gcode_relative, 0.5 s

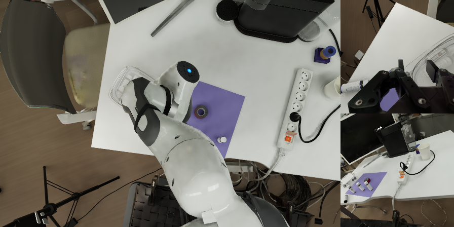R 410 329 121, -31 43 -85, 86 50 -7, 45. Camera 328 192 1159, 10 3 -99, 17 -99 -1

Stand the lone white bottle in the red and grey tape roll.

G91 G1 X-28.9 Y-19.3 Z-2.5 A-1.6 B2.5 C20.6 S44.3
